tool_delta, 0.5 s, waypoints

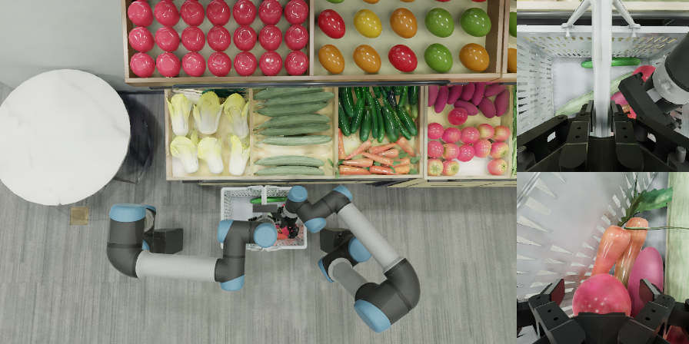R 123 1460 -68, -13 84 -53, -50 41 76, 85. L 22 1256 -17, 0 98 18, 100 0 1, 17. Camera 1651, 0 99 14, 100 0 0

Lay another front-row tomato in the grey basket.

R492499357470511557501 L500500500500500500483
